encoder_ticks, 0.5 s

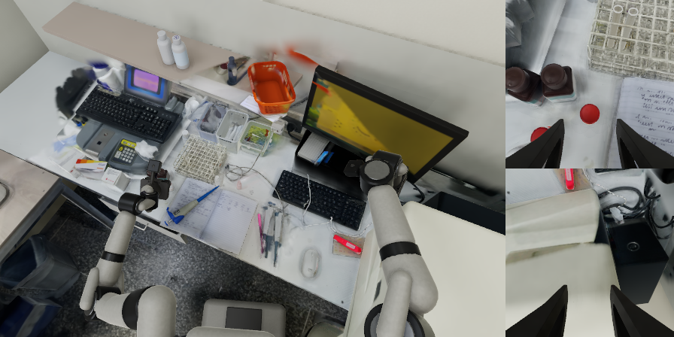R joints -125 42 -114 -68 23 34 -89, 409 -385 400, -10 -33 -94, 89 -46 7, 36. L joints -7 49 5 -113 57 60 8, 536 340 103, 67 -6 -74, -9 -100 0, 44. Camera 68 -35 1128, 48 3 -88, 8 -100 1
622,2523,746,1276,2310,2430,1031,36,1971,2608,2104,764,2697,2725,2136,44

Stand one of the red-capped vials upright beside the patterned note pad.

614,2518,745,1281,2306,2428,1021,36,1983,2564,2133,752,2649,2756,2121,44
